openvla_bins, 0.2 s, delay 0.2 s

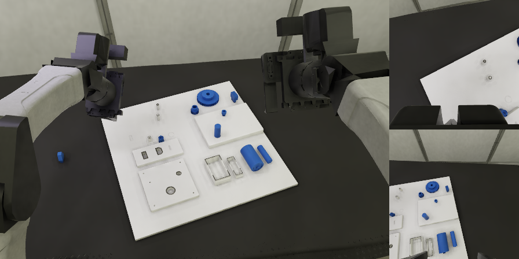R 177 -48 691, -10 -11 99, 99 -10 9, 74. L -192 -27 864, 9 9 99, 99 9 -10, 0. Camera 711, -1 -66 -75

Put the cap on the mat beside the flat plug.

128 128 128 128 128 128 254 129 127 127 128 128 128 0
